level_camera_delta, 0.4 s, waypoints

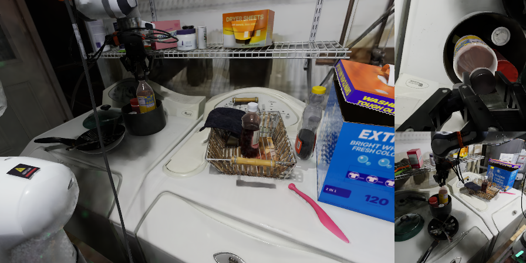R -246 219 825, 0 100 0, -99 0 14, 33. Camera 452, -4 51 86, 100 7 0

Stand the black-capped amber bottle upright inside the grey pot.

R500550496500500500467
